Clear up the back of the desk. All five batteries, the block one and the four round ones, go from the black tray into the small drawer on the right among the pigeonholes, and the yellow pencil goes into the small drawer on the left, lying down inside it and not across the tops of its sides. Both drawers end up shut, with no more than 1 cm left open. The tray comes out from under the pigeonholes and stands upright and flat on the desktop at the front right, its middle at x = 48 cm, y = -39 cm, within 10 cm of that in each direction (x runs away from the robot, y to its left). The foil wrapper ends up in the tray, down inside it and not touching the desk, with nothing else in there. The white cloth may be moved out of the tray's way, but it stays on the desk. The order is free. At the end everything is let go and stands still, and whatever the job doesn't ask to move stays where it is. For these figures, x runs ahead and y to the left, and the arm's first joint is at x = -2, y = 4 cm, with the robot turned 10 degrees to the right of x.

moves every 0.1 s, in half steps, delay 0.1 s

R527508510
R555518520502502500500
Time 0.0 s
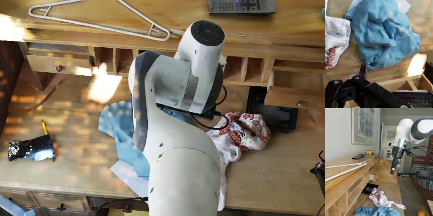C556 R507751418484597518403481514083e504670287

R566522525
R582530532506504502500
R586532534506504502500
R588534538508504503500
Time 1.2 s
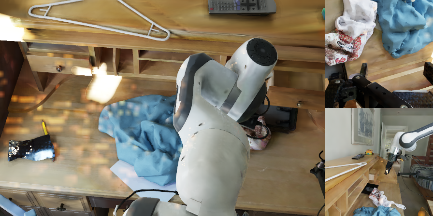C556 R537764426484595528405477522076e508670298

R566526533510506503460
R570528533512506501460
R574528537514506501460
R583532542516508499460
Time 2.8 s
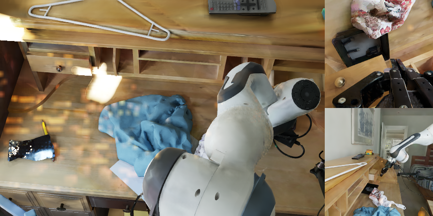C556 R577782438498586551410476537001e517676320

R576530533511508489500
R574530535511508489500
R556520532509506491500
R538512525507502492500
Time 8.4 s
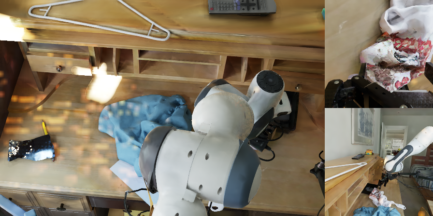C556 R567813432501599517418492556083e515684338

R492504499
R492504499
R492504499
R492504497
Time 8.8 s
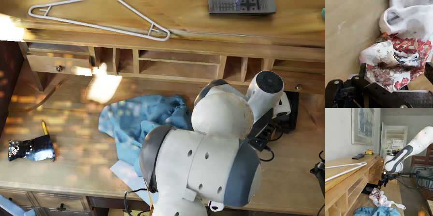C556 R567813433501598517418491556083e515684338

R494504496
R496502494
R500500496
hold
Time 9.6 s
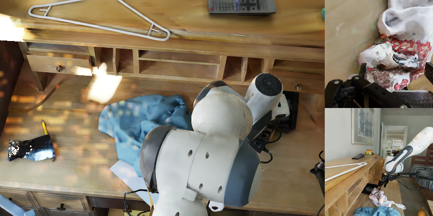C556 R566814432501598518418490557083e515684338

R498496500
R498496500
R498496498
hold
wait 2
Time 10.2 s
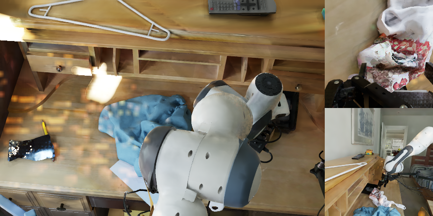C556 R566814433501598519418490556083e515684338

hold
hold
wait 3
R502524506
R501544508
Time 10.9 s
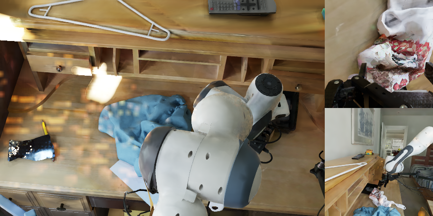C556 R565814432501598519418490556083e515684338

R503556510
R509564513
R511562515
R511554519
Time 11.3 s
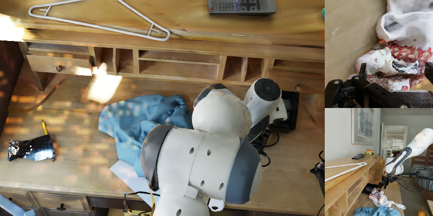C556 R564819432499598519418489556083e515685340

R513544521
R512538523
R514534523
R514534523
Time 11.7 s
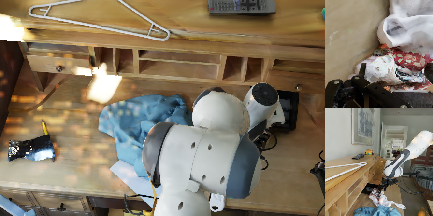C556 R564824432500598518418489556083e516687343

R515532521
R513534521
R513532517496500498460
R511532515496500498460
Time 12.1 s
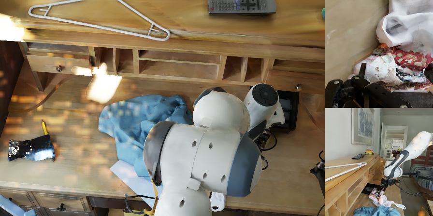C556 R565825433499598519418489556082e516688344

R511532513496500498460
R512536507494500498466
R510540501494500498475
R510540499494500498485
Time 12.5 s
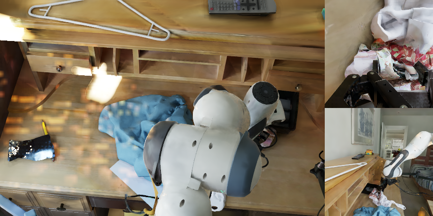C556 R565824435500598520418488556049e516689344

R508542499494500498491
R506540500494500498492
R504540502494500498493
R502540502494500500494
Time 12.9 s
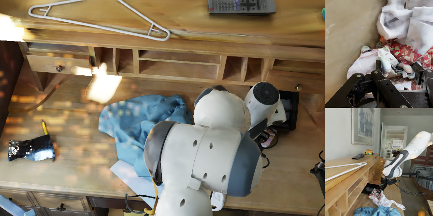C556 R566824435500598520418488556043e517689344

R502538502494500500494
R502538502494500500494
R502538502494500500490
R502538502494500500490
R502538502494500500490
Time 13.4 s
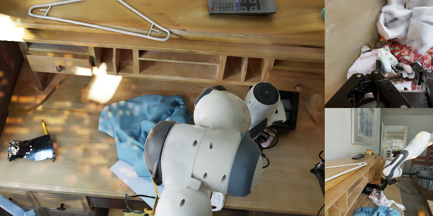C556 R566824435500598520418488556043e517689344

R502538502494500500490
R502538502494500500490
R502538502494500500490
R502538502494500500490
R502538502494500500490
R502538502494500500490
R502538502494500500490
R502538502494500500490
R502538502494500500490
R487532509496486496490
R473524516500470494490
R462520523503458492490
R456516525505452490490
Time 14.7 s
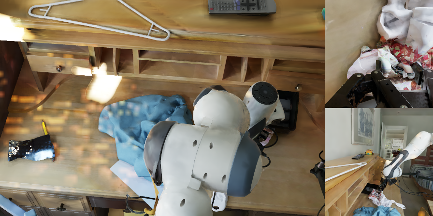C556 R564824436500598521414489549043e517689344

R456516527505450490490
R458516527505450490490
R468516522503462492490
R472516526503462490490
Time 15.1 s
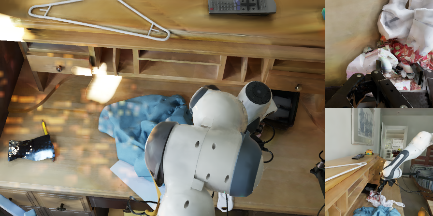C556 R559824439498597524405491528043e517688344

R474518528503464490490
R474518530505464490490
R478518529503470492490
R478520531503472492490
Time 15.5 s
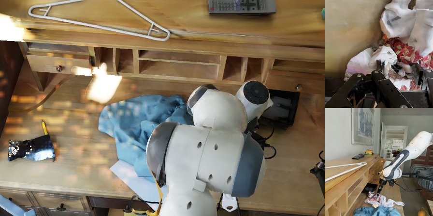C556 R557823441498597526401494514042e518688343

R476522530501472492500
R482526531501474492500
R486526531501474492500
R490528529501478492500
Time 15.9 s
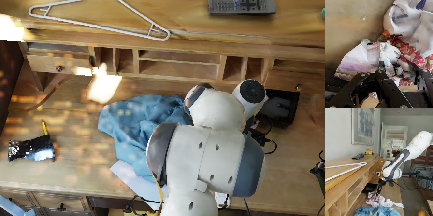C556 R554822443497596528400496502034e518688343

R492528528500482494500
R494528526500488494500
R496528526498490494500
R496528526498492494500
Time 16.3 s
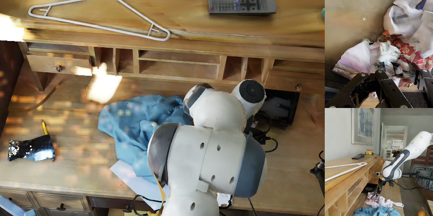C556 R553822443496596528400497497034e519688343

R496528526498492496500
R496528526498494496500
R498528526498494496500
R498528526498494496500
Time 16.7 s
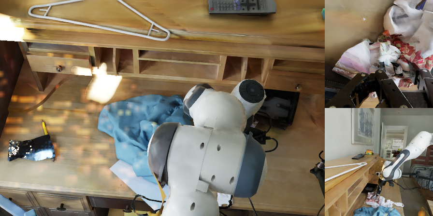C556 R553822443497596528400497497034e519688343

R498528526498494496500
R498528526498494496500
R498528526498494496500
R498528526498494496500
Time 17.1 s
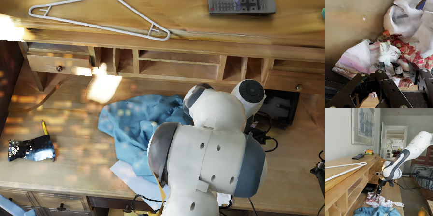C556 R553822443497596528400497497034e519688343

R498528526498494496500
R498528526498494496500
R493526512498494496500
R488526501498494496500
R487526491498494496500
R485526491498494496500
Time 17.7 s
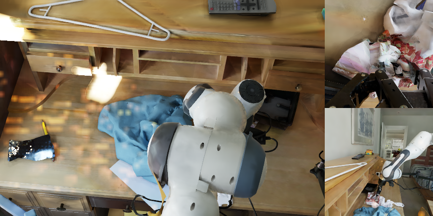C556 R553822443497596528400498497034e518688343

R483526485498494496500
R483526481498494498500
R484526477496494498500
R484526475496494500500
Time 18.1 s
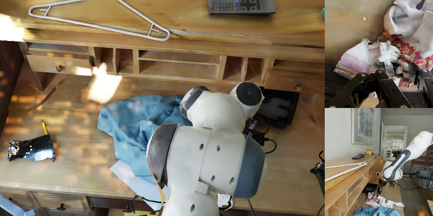C556 R552822442498596529400499496034e518687342

R484526473496496500500
R484526471
R486526475
R488526477
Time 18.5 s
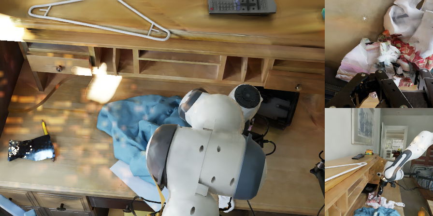C556 R551822441498596529400500495034e518687341

R491526481
R491526483
R493524485
R493524485
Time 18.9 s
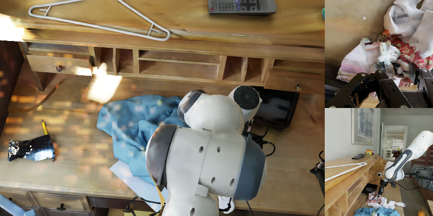C556 R550822440498596529400500494034e518686341

R493524485
R493524485
R493524485
R496524476496496500500
R496524470496494500500
R498524464496494502500
R498524466496496502500
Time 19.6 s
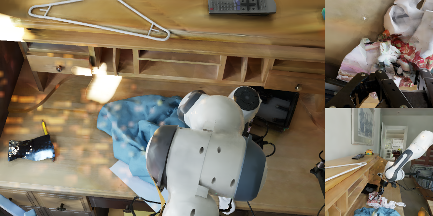C556 R550822439498596529400500492034e518686340

R500524466496496502500
R500524466496496500500
R502522466496494500500
R502522464496494500500
